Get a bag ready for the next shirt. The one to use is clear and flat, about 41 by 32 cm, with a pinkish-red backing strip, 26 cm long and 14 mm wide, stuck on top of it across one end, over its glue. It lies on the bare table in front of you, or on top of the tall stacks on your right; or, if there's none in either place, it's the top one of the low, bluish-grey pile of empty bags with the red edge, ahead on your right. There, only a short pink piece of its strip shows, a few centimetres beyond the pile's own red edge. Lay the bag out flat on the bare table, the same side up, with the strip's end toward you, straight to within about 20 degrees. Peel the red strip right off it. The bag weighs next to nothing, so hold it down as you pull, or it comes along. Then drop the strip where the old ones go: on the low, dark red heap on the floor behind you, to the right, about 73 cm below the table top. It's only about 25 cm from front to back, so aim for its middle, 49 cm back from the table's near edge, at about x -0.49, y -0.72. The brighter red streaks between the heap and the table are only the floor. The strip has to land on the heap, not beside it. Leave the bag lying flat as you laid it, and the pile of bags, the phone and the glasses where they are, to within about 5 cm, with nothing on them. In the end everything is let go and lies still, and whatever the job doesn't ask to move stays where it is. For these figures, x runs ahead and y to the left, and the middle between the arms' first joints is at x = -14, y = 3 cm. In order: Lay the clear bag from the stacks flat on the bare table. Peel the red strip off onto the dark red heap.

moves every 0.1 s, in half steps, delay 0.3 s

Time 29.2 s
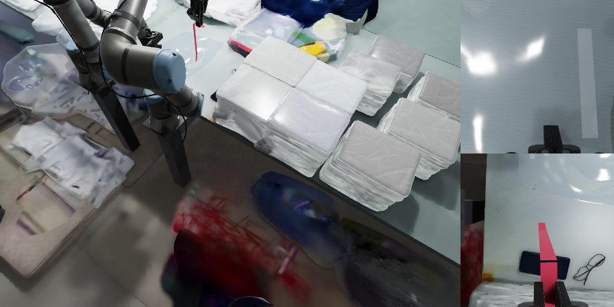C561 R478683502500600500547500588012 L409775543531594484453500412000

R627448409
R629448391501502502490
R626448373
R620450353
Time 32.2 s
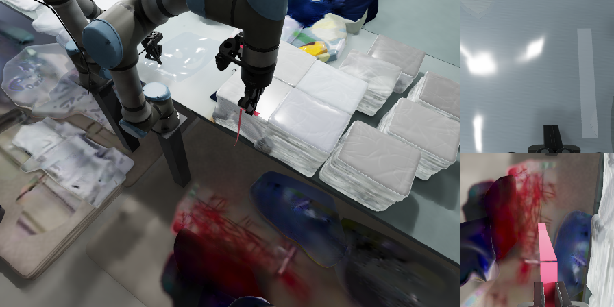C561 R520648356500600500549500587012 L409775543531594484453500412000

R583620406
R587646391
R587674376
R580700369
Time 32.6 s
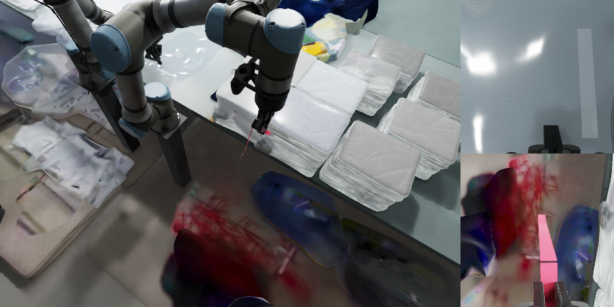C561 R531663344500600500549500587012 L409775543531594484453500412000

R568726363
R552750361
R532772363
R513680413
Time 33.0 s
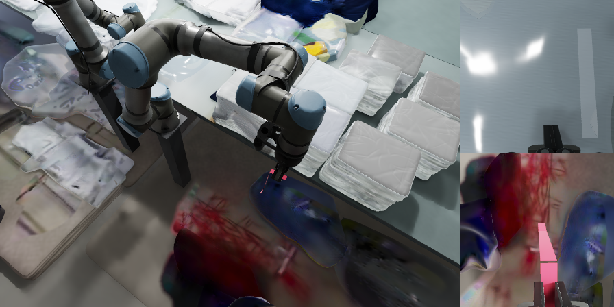C561 R546697321500600500549500587012 L409775543531594484453500412000

R497690419
R482720415
R482698425
R465702436
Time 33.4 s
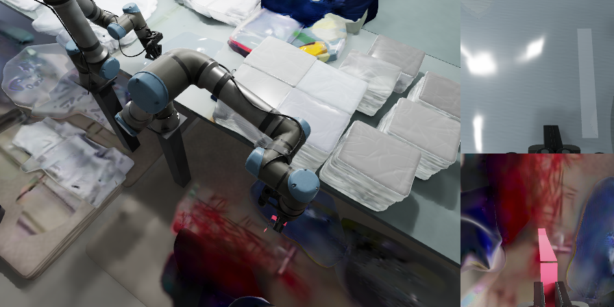C561 R550740300500600500549500587012 L409775543531594484453500412000

R448726439
R449704448
R435700462
R417716472
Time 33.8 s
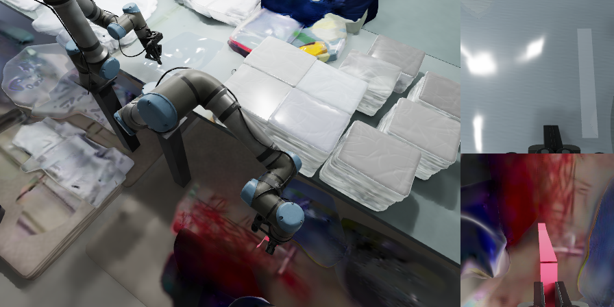C561 R545775288500600500549500587012 L409775543531594484453500412000

R425694476
R418684491
R402694502
R358760516
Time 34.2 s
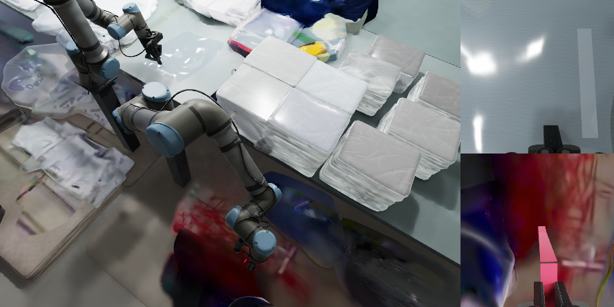C561 R531814282500600501549500587012 L409775543531594484453500412000

R356738532
R358712545
R363688556
R374662561
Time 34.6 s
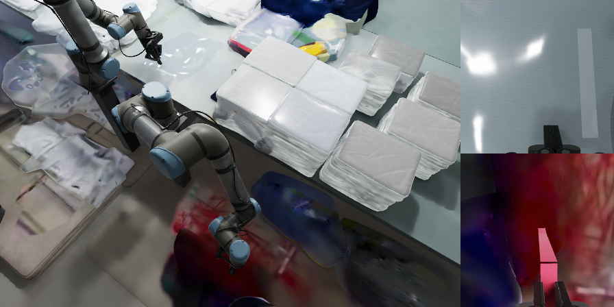C561 R512850284500600500549500587012 L409775543531594484453500412000

R388638563
R405610559
R422586552
R443560540
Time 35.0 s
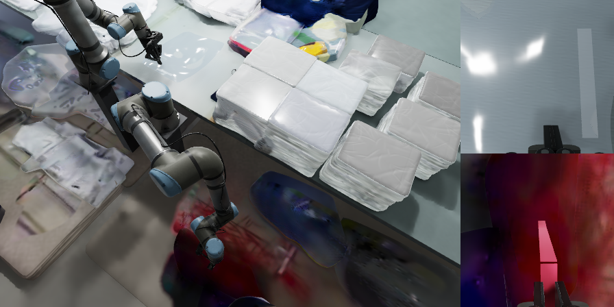C561 R487883295500600500549500587012 L409775543531594484453500412000

R464538525
R483518514
R493506505
R497502502
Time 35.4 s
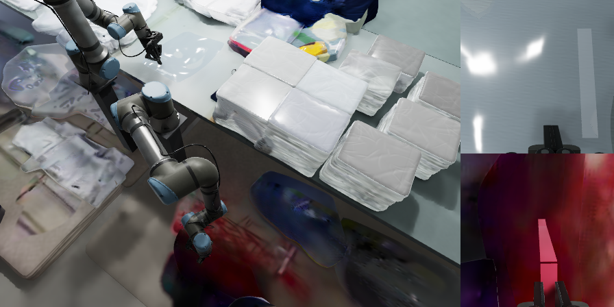C561 R478893302500600501549500587012 L409775543531594484453500412000

hold
hold
hold
hold
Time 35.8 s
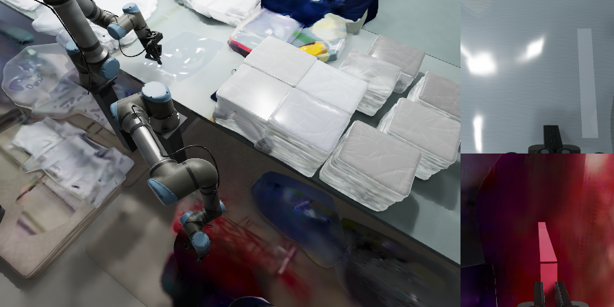C561 R477894302500600501549500587012 L409775543531594484453500412000

hold
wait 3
R500500500499500498540 L497490502
R500500500499500498540 L495478503
R500500500500500500540 L493468505
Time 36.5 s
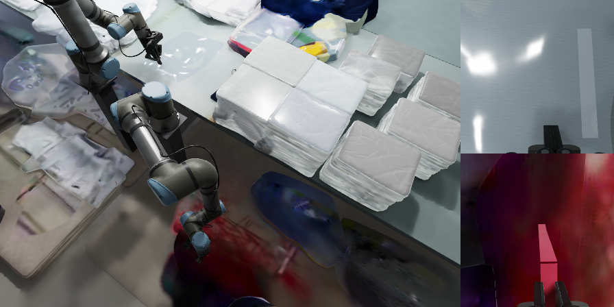C561 R477894302500600501549500587012 L409775543531594484453500412000

R500500500500500500529 L495466506
R502500499500500500516 L496474505
L496474505
L495474503
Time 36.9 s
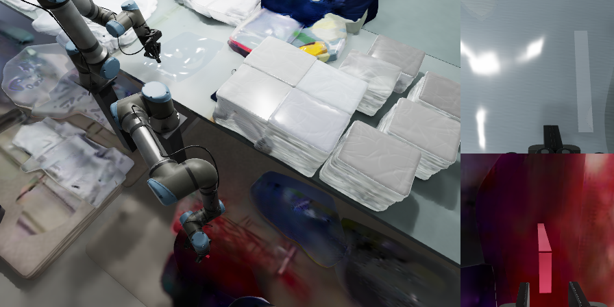C561 R476894302500600501549499587049 L408771544530594484453500412000

L495466506
L495466506
L495466506
L495476503
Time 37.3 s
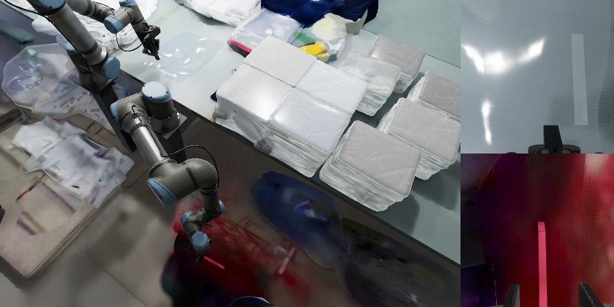C561 R477894302500600500549500587052 L407766544530594484453500412000

R500490500 L496476505
R500480500 L496474505
R500472500 L495466506
R502468496 L495466503
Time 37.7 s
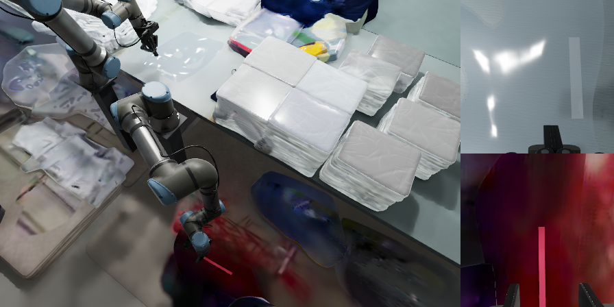C561 R477894302500600500549500587052 L406761545530594484453500412000

R502470499 L493466505
R502476499 L498476504
R502476499 L496476505
R502470496 L496474505
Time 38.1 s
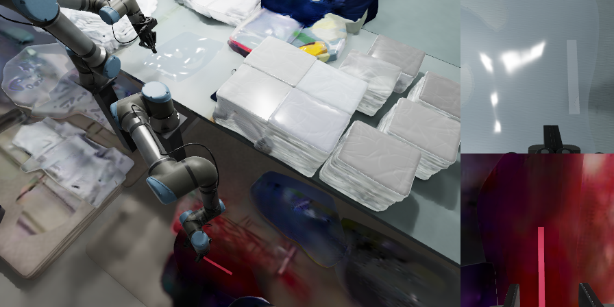C561 R477889302500600501549499587052 L405755546530594484453500412000

R502464496 L493466505
R501464497 L493466505
R501472497 L495474503
R501484497 L498486504
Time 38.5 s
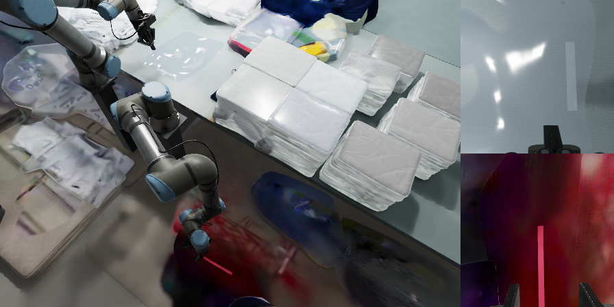C561 R477885303500600501549499587052 L404751546530594484453500412000

R501494497 L501496502
hold
R501496497
R501496497
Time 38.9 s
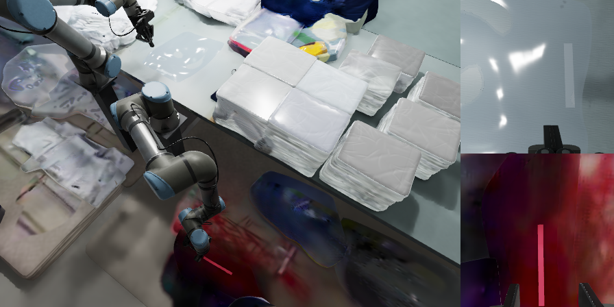C561 R477882302500600501549499587052 L403748547530594484453500412000

hold
hold
hold
hold
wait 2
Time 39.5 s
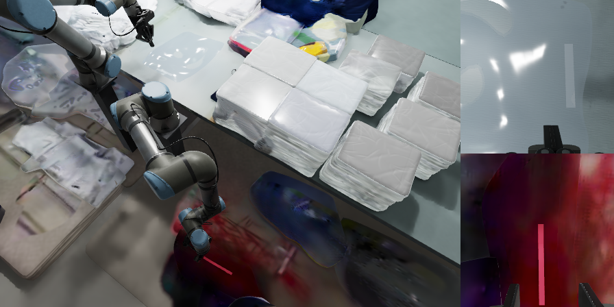C561 R477881302500600500549500587052 L403748547531594484453500412000

hold
hold
hold
hold
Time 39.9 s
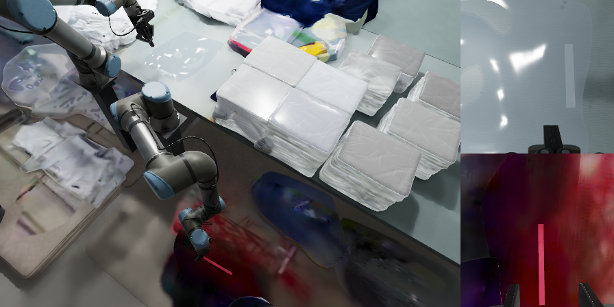C561 R477881302500600500549500587052 L403748547531594484453500412000

hold
hold
hold
hold
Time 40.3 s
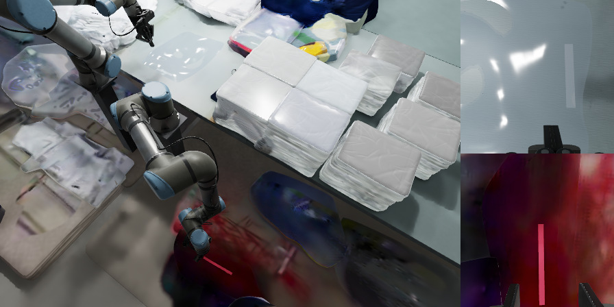C561 R477881302500600500549500587052 L403748547531594484453500412000

done
